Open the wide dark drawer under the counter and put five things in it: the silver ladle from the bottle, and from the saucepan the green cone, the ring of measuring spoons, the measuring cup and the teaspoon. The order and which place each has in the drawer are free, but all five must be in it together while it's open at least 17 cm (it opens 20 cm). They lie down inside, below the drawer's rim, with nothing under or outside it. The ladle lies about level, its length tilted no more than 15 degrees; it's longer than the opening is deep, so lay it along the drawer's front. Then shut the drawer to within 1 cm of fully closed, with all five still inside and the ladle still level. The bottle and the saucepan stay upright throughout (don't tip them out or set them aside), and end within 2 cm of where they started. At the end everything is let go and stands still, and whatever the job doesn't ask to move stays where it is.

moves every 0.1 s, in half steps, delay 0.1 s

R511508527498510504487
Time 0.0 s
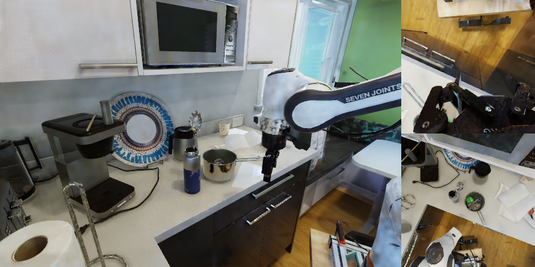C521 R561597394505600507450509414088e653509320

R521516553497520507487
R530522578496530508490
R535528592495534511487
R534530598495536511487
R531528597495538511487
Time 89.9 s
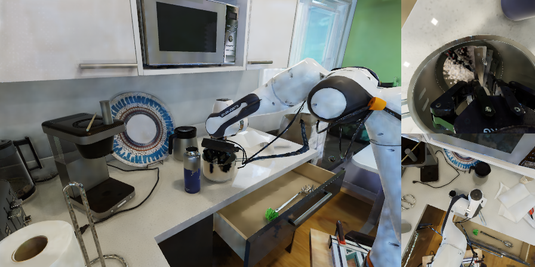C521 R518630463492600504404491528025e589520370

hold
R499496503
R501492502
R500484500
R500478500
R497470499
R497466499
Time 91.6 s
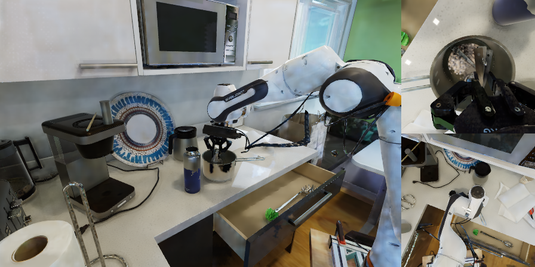C521 R519613462492600504404491525025e594516366

R543438460501496494490
R559454444500492493490
R549478448498494494490
R557496441498492494490
R561506436498488494490
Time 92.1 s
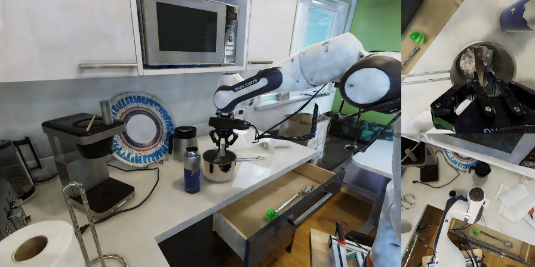C521 R527603456496600504402495522025e601511361

R555508442498488494490
R561508436498486494490
R564506434499484496490
R557504441499486496490
R561504436499484496490
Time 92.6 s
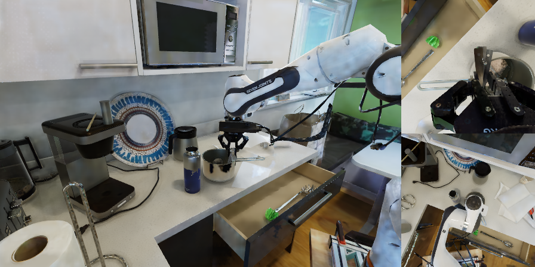C521 R538605447502600502401501515025e609507355

R564504434499484496490
R557504441499486496490
R559506437499484496490
R561508433499484496490
R552510441499484496490
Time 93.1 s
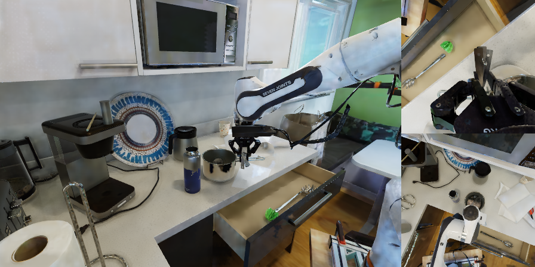C521 R549606437506600501400506507025e619504348

R553520439499484496490
R554528437499484496490
R545528448501486497490
R541542453502488499490
R537554458502488499490
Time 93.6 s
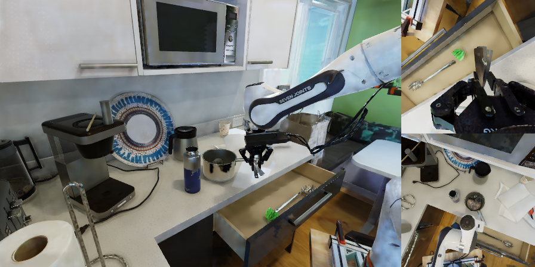C521 R560611427511599499401511500025e627503343

R526550471503490501490
R520564480504490502490
R513574487505492504490
R510568493505492504490
R506578501505494504490
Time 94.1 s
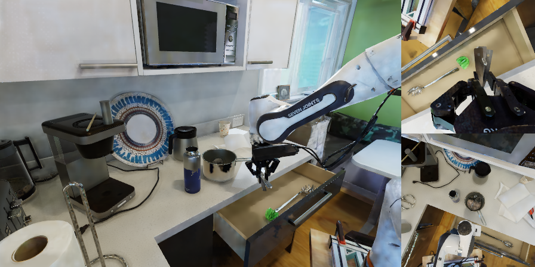C521 R566621420514599498401513495025e629503342

R501586509505496504490
R497580514504498502490
R497588517
R495594518
R493584519
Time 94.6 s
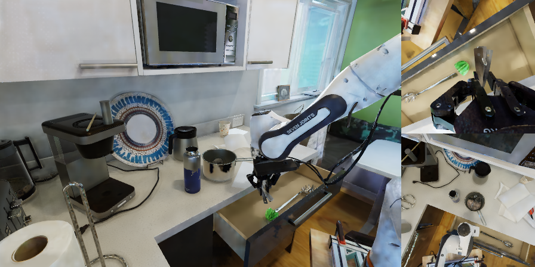C521 R567635418514599499401513493025e624503345

R492590517
R492596517
R491584516
R490592514
R490596514
